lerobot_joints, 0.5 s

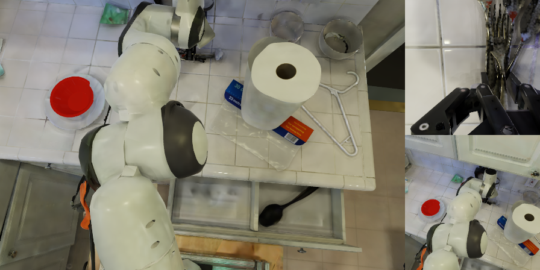R joints 19 60 -23 -69 24 126 85, 754 57 13, 0 1 -100, 100 1 0, 29. Camera 227 -34 860, 26 3 -97, 10 -100 0
{"j1.pos": 19.4, "j2.pos": 59.7, "j3.pos": -23.0, "j4.pos": -69.1, "j5.pos": 23.5, "j6.pos": 125.7, "j7.pos": 85.5, "grip.pos": 33}

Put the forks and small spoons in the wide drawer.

{"j1.pos": 21.7, "j2.pos": 54.7, "j3.pos": -24.1, "j4.pos": -76.2, "j5.pos": 22.9, "j6.pos": 127.2, "j7.pos": 85.1, "grip.pos": 0}
